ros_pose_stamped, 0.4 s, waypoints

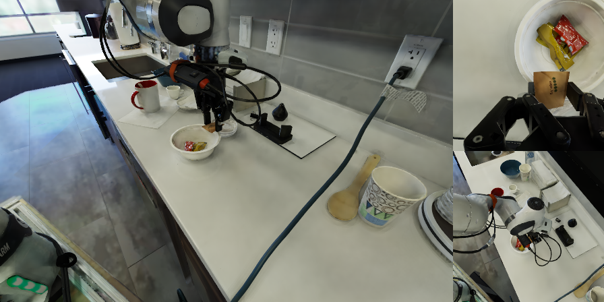R 493 -124 91, -4 1 -100, 28 96 0, 45. Camera 71 -423 404, 67 40 -63, 51 -86 -1
pose: {position: {x: 0.4932, y: -0.1239, z: 0.0911}, orientation: {x: -0.144, y: -0.989, z: -0.004, w: 0.018}}
gripper: {position: 0.0450}

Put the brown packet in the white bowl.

pose: {position: {x: 0.4583, y: -0.0848, z: 0.0502}, orientation: {x: -0.167, y: -0.986, z: 0.002, w: 0.001}}
gripper: {position: 0.0050}
